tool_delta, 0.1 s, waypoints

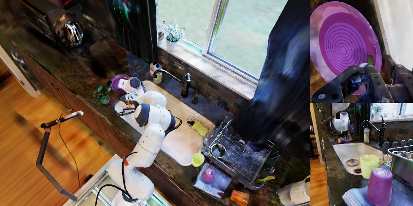R -222 1404 1027, -28 84 46, 42 54 -73, 23. Camera 1429, 0 84 54, 100 0 0

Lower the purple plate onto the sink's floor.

R499502499499500500501
